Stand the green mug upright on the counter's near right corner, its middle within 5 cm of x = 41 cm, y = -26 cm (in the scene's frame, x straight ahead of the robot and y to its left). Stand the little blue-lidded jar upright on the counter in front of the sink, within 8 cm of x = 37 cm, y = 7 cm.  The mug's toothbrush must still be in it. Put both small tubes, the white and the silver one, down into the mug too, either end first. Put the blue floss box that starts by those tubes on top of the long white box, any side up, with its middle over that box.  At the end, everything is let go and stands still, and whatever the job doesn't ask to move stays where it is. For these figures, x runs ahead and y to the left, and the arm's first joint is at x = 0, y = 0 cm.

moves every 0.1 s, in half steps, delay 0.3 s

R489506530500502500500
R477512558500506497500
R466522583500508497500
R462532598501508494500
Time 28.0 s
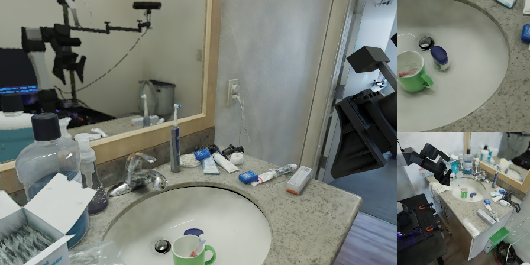C520 R563548342450569553574501568075

R467538599501508494500
R470536600502508496500
R474538602505508497500
R477544602505508497500
R480552603505508497500
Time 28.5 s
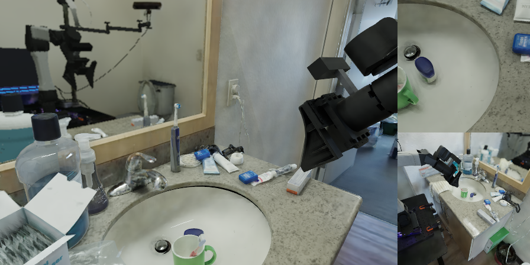C520 R557554358455571554577500564075

R482558603504508495500
R488564604504510495500
R492566603504510495500
R497572603504510495500
R500576600504510495500
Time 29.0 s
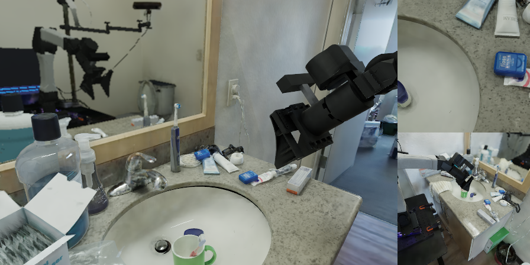C520 R553564376459572556581499559075

R502574589504508495500
R506572577504506495500
R507560561504506495500
R505550553504504495500
R505536541504504495500
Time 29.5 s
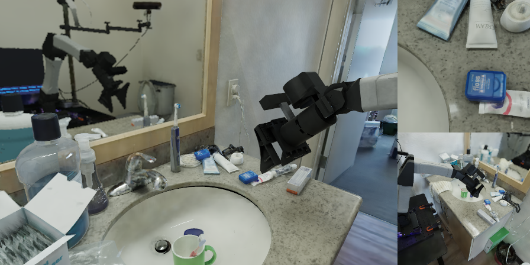C520 R552578393464573559584497554075

R505528531
R505522521
R505520514
R505522511
R507524510
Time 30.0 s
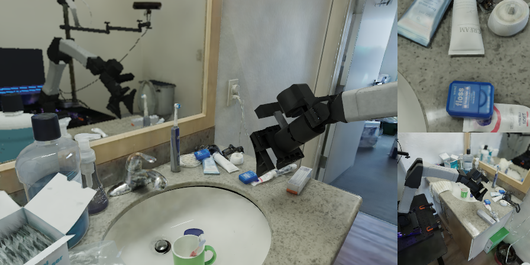C520 R552583399466572561585496553075

R506524508
R507524507
R507522507
R505516504
R504506502
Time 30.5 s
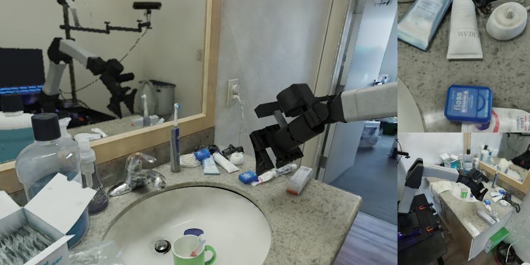C520 R552583400466572561585495553075

hold
hold
hold
R486496522501500502500
R475496545504498502500
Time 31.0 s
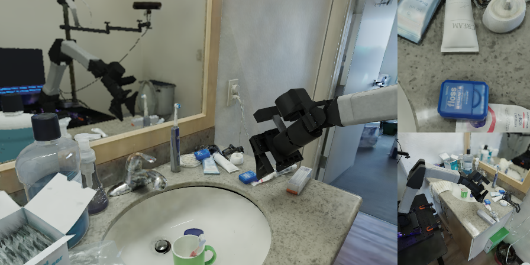C520 R553586401468573561585494552075

R467500560505498504500
R472512554
R476524546497498500500
R480530541494496499500
R484538529493496497500
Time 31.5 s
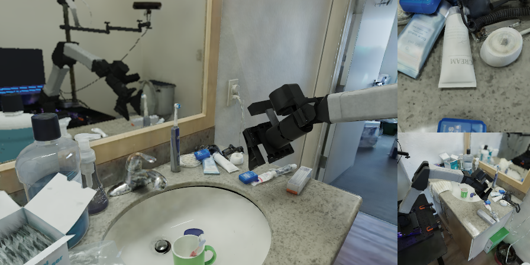C520 R548583411465567566585493552075

R486544522490496497500
R493550507487496495500
R496552498487496495500
R502550486485496493500
R504546482487498495500
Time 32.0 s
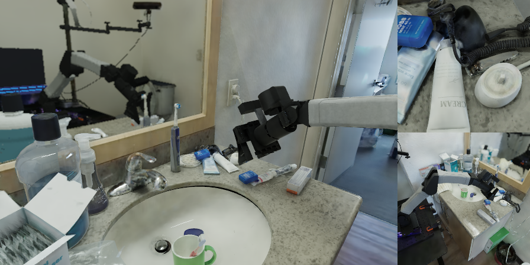C520 R543586422465565568585493552075

R503536483488498496500
R503528483488498496500
R503526483489498498500
R501524484489498498500
R501524484489498498500
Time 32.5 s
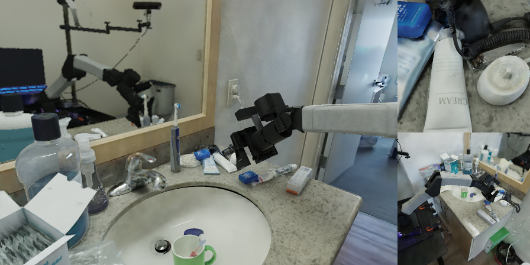C520 R543591422466567566585492552075

R501524484489498498500
R503524483490498497500
R502520486492498499500
R502514489494498499500
R501512492
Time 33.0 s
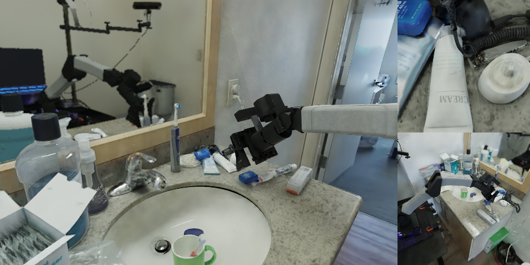C520 R543592421466568565585493553075

R503512493
R504510495
R503506498
hold
R500494503
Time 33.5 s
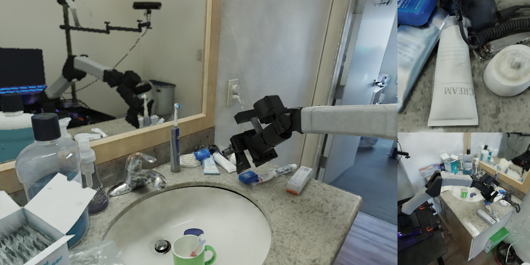C520 R544594420465570562584494554075

R500494503
R500494503
R500494503
R500494503
R498494501
R500494503
R500494503
R500494503
R500494503
R498504501500500500500
R497514502499500498500
R497522500496500498500
R498530501
R499532498495500496500
R499532498
R498526501
R497520500
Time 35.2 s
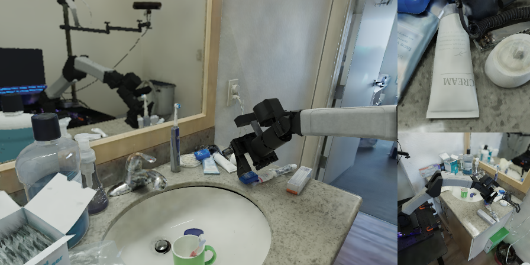C520 R544597419466572561584494554075

R497516500497500500495
R498516501497500500495
R497516500497500500490
R498514501499500498490
R498512501499500498490
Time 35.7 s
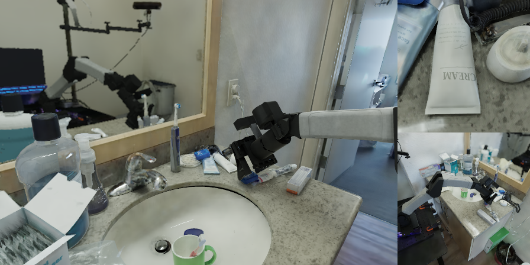C520 R544598419466572561584494554067

R497506502499500498493
R497500502500500500491
R497500500500500500495
R502500496
R502500496
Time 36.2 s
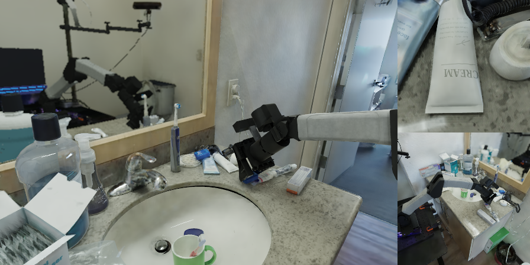C520 R543600420466572560584494554052

R499500496499500498506
R500500497
hold
R503500498
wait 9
R495472513508502504500
R487444526517502510500
R485406528525500514500
R482366530530500518500
R502348533530494518500
R522338534532490517500
R561366535523480511500
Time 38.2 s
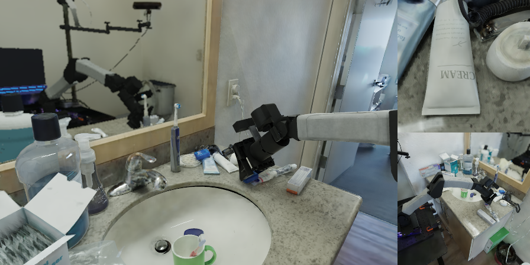C520 R544598420467572561584494553052

R599406533512472504500
R624448522503464498500
R631478508497460495500
R619482492497456500500
R605472479500452503500
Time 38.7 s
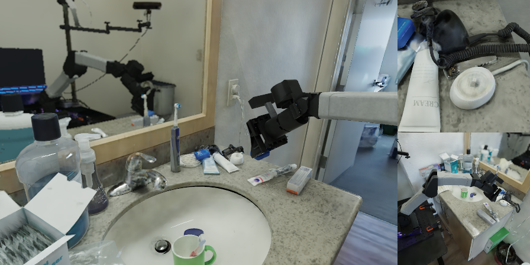C520 R558581427461566564581491558052

R580466478503454508500
R559464480507456510500
R524478485505466511500
R498494487504474509500
R480500492504480509500
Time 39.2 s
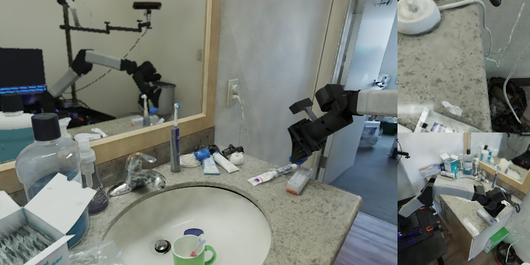C520 R587586426453572550570496571052

R476506497503484508500
R478506501503488508500
R481506504505492507500
R482506506505492507500
R483506507505494507500
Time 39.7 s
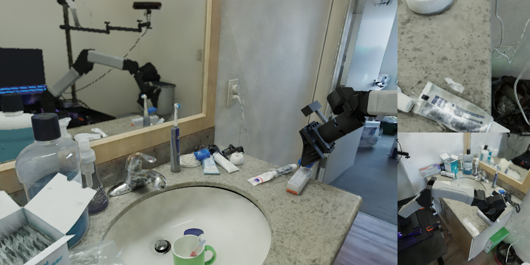C520 R589587423447573544564499577052

R483502510506494505500
R483502510506494505500
R483502510506494505500
R483502510506494505500
R484502509506494505500
R487502509505496504500
R490502507
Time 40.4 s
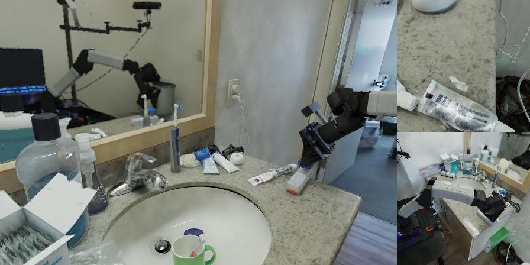C520 R589587423446572544563500578052

R496500505
R501500504
hold
hold
hold
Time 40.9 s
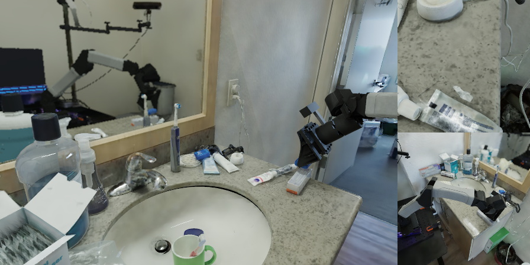C520 R587587424444570544561499579052

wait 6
R502512499497500500500
R500524497494500499500
R500528497494500499500
R500526497494500499500
R502514499
R500506500
R500500500500500500518
